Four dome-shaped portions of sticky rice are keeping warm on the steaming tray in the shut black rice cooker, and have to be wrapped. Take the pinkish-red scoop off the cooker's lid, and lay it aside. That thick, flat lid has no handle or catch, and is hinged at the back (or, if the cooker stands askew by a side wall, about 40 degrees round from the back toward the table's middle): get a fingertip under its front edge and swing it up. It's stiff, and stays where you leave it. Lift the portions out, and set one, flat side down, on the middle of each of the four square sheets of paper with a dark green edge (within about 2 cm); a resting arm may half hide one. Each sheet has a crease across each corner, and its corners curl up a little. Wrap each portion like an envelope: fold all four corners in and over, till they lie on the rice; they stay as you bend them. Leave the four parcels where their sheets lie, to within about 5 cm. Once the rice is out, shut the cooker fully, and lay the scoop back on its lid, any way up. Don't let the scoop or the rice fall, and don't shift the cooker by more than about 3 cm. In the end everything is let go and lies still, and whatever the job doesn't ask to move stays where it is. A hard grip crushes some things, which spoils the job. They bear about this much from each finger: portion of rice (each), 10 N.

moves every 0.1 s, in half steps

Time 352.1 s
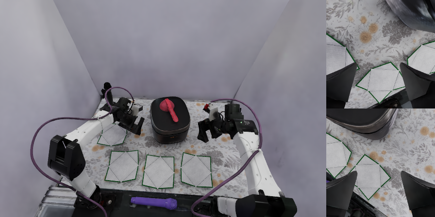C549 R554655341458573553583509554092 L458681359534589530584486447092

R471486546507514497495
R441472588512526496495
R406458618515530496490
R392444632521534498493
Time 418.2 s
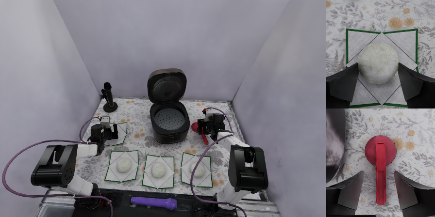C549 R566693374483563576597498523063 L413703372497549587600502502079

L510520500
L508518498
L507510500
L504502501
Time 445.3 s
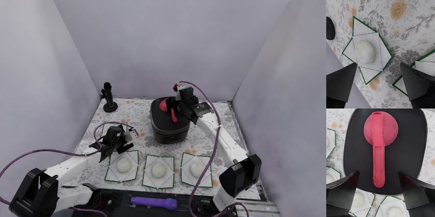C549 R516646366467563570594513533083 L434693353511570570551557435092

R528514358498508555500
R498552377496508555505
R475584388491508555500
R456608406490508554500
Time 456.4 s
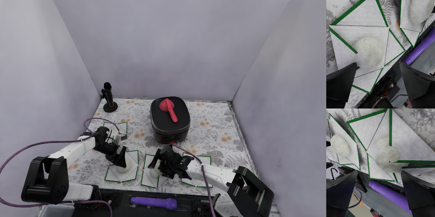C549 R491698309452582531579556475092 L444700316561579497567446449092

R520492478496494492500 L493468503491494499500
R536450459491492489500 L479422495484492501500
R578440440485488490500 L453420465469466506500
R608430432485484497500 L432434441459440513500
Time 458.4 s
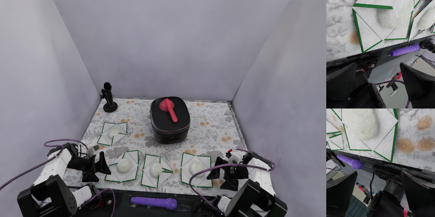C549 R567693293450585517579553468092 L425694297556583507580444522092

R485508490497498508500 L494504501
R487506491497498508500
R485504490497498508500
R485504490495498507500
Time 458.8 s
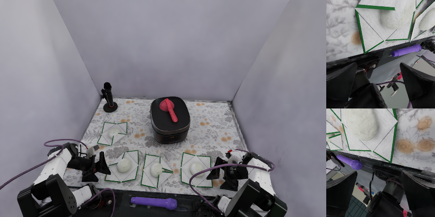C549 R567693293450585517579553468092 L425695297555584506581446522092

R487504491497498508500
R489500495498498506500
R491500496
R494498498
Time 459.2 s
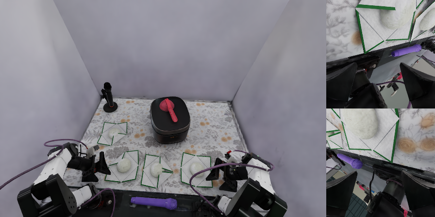C549 R566694292448584516578554468092 L424695297554584506581446522092

R494496498
R496496499
R497498498
hold
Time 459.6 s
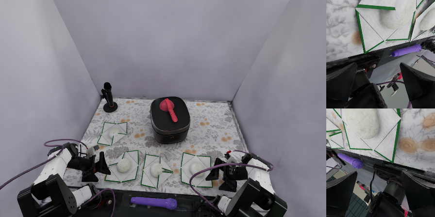C549 R565694292447583516577555468092 L424695297554584506581446522092

hold
hold
hold
hold
R499522512501500498500 L503520509503500499500
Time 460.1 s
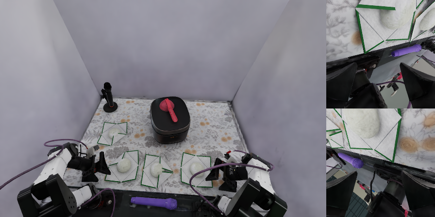C549 R565694292447583515577555468092 L424695297554584506581446522092

R497544522505502496500 L505544518506500502500
R494552523504502498500 L507554515506500499500
R497550522506506499500 L512554508
R498538523506508499500 L512538508504496498500
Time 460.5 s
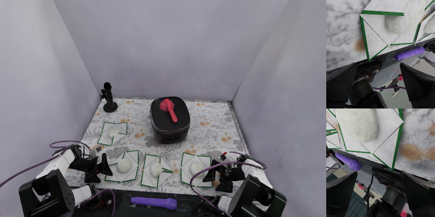C549 R562700292445582514577556469092 L425702297554584505581446522092

R498530520503508499500 L513528509503494495500
R488512528507508497500 L526512518506494495500
R478500536508510496500 L539500525509492494500
R469492537507508497500 L551492525508494496500
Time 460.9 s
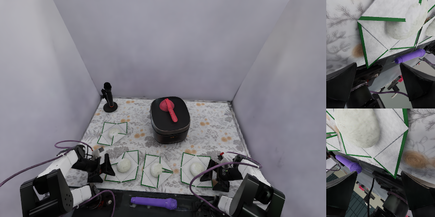C549 R560702293445582513577557469092 L427704297554584505581446523092

R468490536507510497500 L552486524506494495500
R473474542503512499500 L547472535505492493500
R477460550502512501500 L541458543505490493500
R475448571506512499500 L543450564507490493500
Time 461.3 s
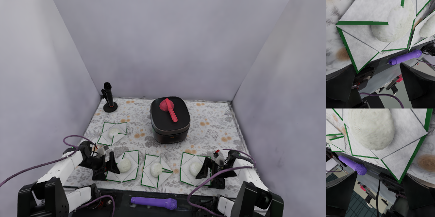C549 R554699296445583513577556470092 L434701301554584505582447522092

R472440593511512498500 L551444584510490492500
R464458601513512499500 L559462590510492492500
R460480606512512501500 L563482592510492492500
R469508583506510502500 L549510566506494495500
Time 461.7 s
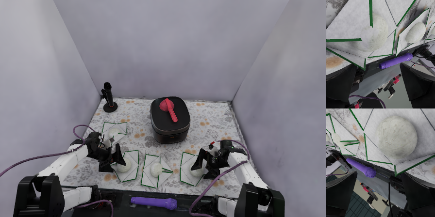C549 R547695305445583513578556471092 L442697310554584505582446521092

R479526561503510499500 L536526542505494496500
R492526540503510499500 L518528523502496497500
R497524525503508499500 L510528507499498497500
R501520516503506499500 L504522501
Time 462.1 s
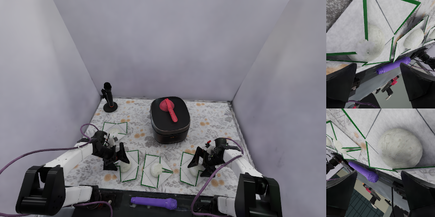C549 R545698308444582511577556468092 L445701312554584504581446524092

R501512516503504499500 L504512501
R511466498506498499500 L495460497506496499500
R520426478506492499500 L488412489506492502500
R550418505514468500500 L532408486528484505500
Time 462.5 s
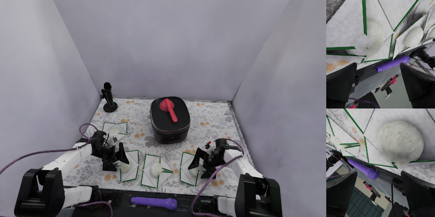C549 R546695306444582509577556470092 L445696311554584506581446524092

R578424542525446503500 L576422485548476509500
R601462579527428499500 L626456456554476503500
R610494594528420498500 L646476450553470493500
R598504587531428494500 L631496462542470492500
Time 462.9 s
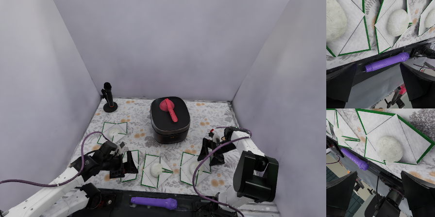C549 R558689319441580501580559498092 L463689297553581523583445503092

R588500580533440491500 L618506474535472495500
R570504561527458489500 L588508495525474495500
R557510552520472489500 L568512503519480494500
R538522526511484491500 L537508516514484490500
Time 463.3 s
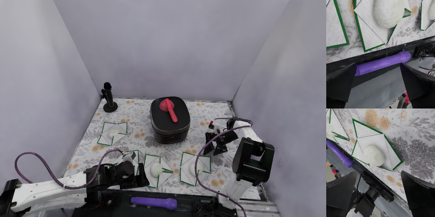C549 R566690328441581499579558522092 L475693288550582528586449499092

R525528513506494492500 L516506519511490491500
R518522505505498493500 L508504520508492491500
R518518505505500493500 L508500520508494491500
R520512506505500493500 L511494520508494491500
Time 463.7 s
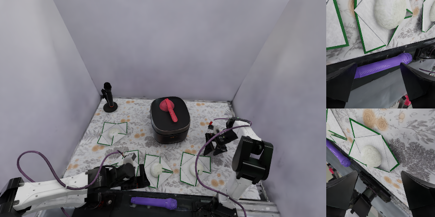C549 R566691328441581498578558524092 L475695288549582529586449500092

R519510508503502492500 L512490521510494490500
R519510508503502492500 L511490520508494491500
R519510508503502492500 L511490520508494491500
R517510507503502492500 L510490517508494491500
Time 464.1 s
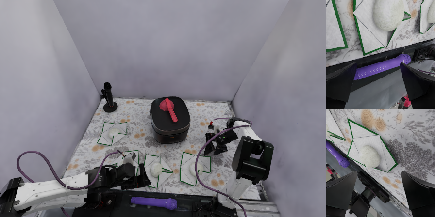C549 R568692329442582499579556525092 L476695289550581531585447500092

R512508504502502494500 L508492513507496493500
R506506502 L504494508503498495500
L502496504
hold
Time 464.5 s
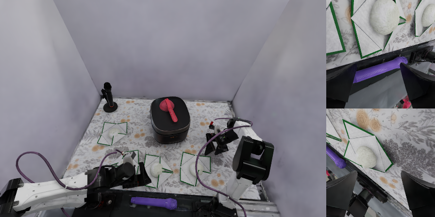C549 R569693330444583500580554526092 L477694291552578535583445500092

hold
L501502496
L499502497
L499502497
L501500496
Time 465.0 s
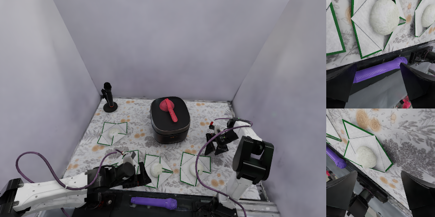C549 R569693329444583500580554525092 L477694291552578535583445500092

L499500497
L499500497
hold
hold
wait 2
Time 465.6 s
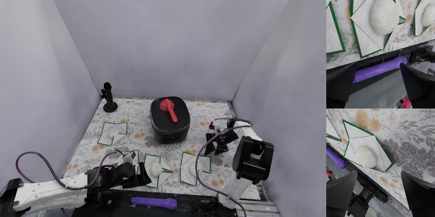C549 R569693329444583500580554525092 L477694291552578534583445500092

hold
hold
R494520508502502501500 L501502503503500495500
R491544516504506501500 L502502508506502487500
R486554513504508501500 L504526508504502491500
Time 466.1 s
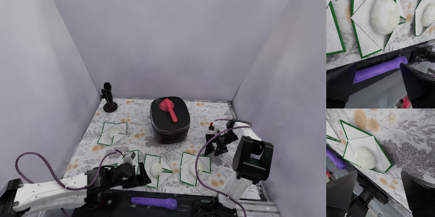C549 R569695329444583500581554524092 L477694291553578534583444500092

R484554513503506502500 L508548506503502495500
R481540514504504505500 L512552501500502500500
R481530514504502505500 L511546498
R470506511507502505500 L533508506505500493500
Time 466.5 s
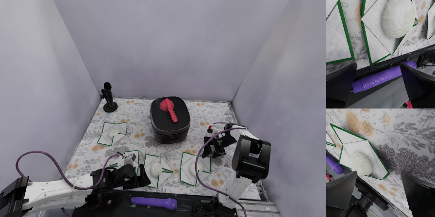C549 R567702328445583501582554521092 L476703291550580533584446501092

R460488509512502504500 L555478512506500487500
R450480502509500504500 L563474514506498492500
R447472500511500505500 L563468517506498492500
R449460489507502505500 L551466521503500495500
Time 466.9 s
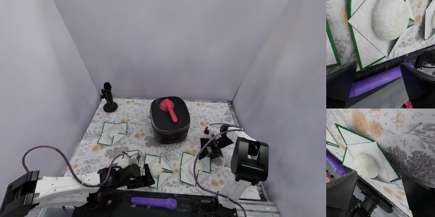C549 R562702326444583500581555521092 L481703292550580532585447500092

R449454475501504506500 L533468523499502502500
R443446470501504506500 L545458536501502498500
R436438470504504505500 L559450548502504497500
R427456476508502506500 L578456559507504490500
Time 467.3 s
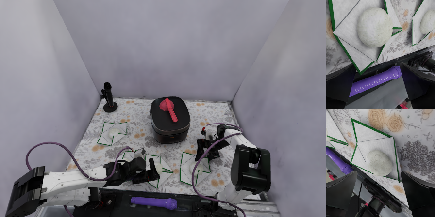C549 R554696322445583501582554521092 L489698298551580533584446501092

R423474481513502506500 L591464565509504484500
R437500486513502506500 L569496548508504488500
R453514494511502505500 L548516533507504490500
R471520499505502506500 L521526515505504496500
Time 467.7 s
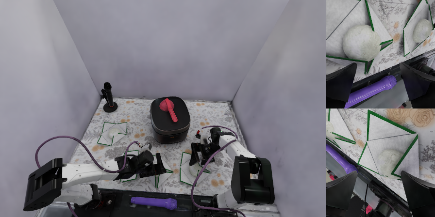C549 R546696316444583502581554522092 L497699304551579533584445501092

R481522499501500506500 L505530506503502499500
R486514503501500506500 L499524502
R486512500501498506500 L497520501
R506472502499500497500 L481482485498506506500
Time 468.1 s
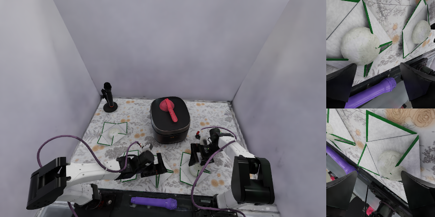C549 R545697316444583502582554520092 L498700305552578534583444500092

R525432503499502487500 L466442469494510508500
R512432504519512455500 L450418499498522503500
R496440502541520424500 L445396537503534492500
R471464475555522407500 L436438592506536492500
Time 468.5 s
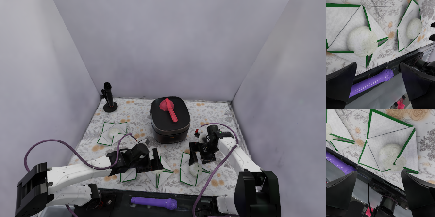C549 R544690313462592510591535525092 L491689309555578531582443496092

R461482465558528406500 L428490611503538499500
R468498466552532407500 L439514594501536503500
R470502469551532409500 L454514580501534503500
R469502474547526418500 L479498558508528496500
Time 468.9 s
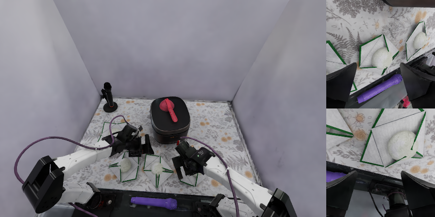C549 R533691300502596528594488532092 L479691328554580526584446492092

R469494478546522430500 L494490554513522492500
R465490498544518455500 L501506523508512496500
R461494504537512472500 L506522502503506499500
R481504514525508485500 L511516495
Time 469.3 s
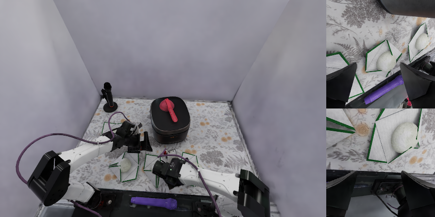C549 R527694295525589538589463528092 L477692332555579525583446488092

R495512518516504494500 L509512494
R501506523513504499500 L506510495
R501502523513502499500 L508506496
R497498522513500499500 L508508496
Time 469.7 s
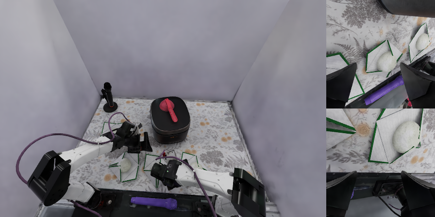C549 R526697294528588539588460526092 L477693332556579525583446488092

R497496522513500499500 L508506496
R498496520513500499500 L505506496
R500496522513500499500 L504504498
R500496517511500498500
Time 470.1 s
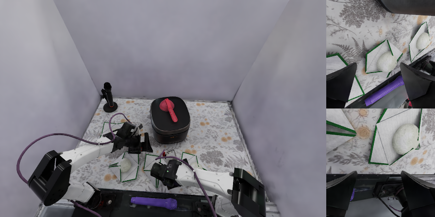C549 R526696296528587541588460525092 L478694331556579525583445487092

R501496513508500498500
R502498508
hold
hold
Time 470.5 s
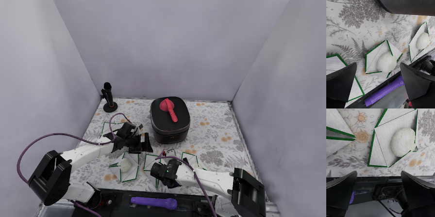C549 R526696297528585544588459524092 L478694331556579525583445486092

hold
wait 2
L511518505504498498500
L522536510507496497500
R498522506501500503500 L521548508
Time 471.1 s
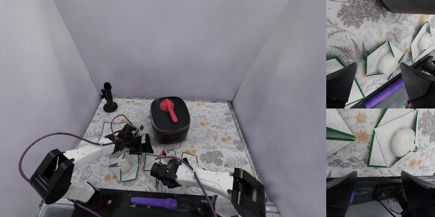C549 R526696298528585544588459524092 L479698330556579525583446486092

R497544515501502506500 L516546509503496499500
R503554514 L510530510503494499500
R505552511499498502500 L508520510503494499500
R503536507 L525500510504494498500
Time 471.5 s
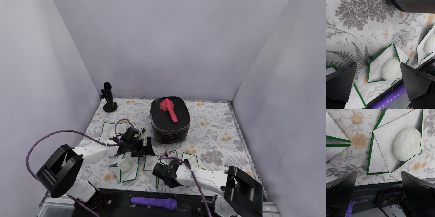C549 R528704299530585543588458521092 L480704330555580525583446487092

R502526504500494500500 L541482511506494495500
R513506509501494503500 L549476507505496496500
R521490515502492504500 L550472505505494496500
R536482518503492502500 L541454497504492498500
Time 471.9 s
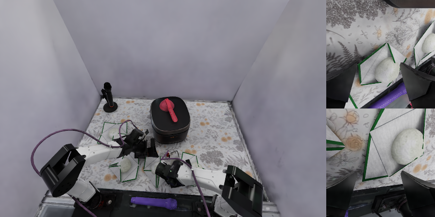C549 R532706300530585543588458521092 L486704328555580525583446487092

R539476517502492504500 L530440484503492499500
R544464518500490500500 L537428472504490498500
R548456519497490493500 L545416463506490495500
R550450530498488496500 L561424462509492487500
